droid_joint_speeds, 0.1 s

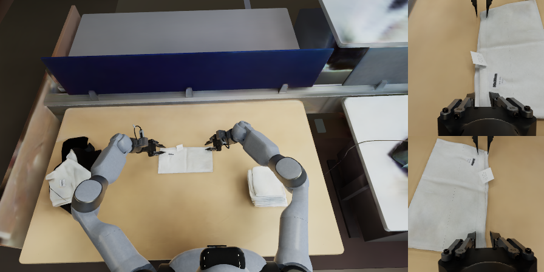R joints -157 -76 93 43 52 4 -49, 673 20 21, 16 59 -79, 96 8 26, 26. L joints 157 47 -94 -50 -47 -15 48, 661 253 26, 27 -56 -79, -96 -8 -27, 27. Camera 25 28 1276, 50 0 -87, -2 -100 -2

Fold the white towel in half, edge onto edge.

[0.00, -0.01, 0.00, -0.01, 0.00, 0.00, -0.01, 0.69, 0.00, 0.01, 0.00, 0.03, 0.00, 0.00, 0.02, 0.69]
